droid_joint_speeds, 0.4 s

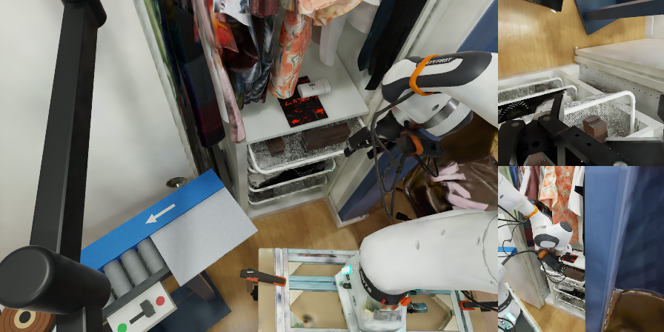R joints 15 -16 -27 -161 22 132 -40, 27 -312 148, 45 14 -88, 86 19 47, 89. Camera 322 146 968, 1 -45 -89, -100 -2 0

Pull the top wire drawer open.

[0.24, 0.50, 0.06, 0.12, 0.83, 0.16, -0.66, 0.00]
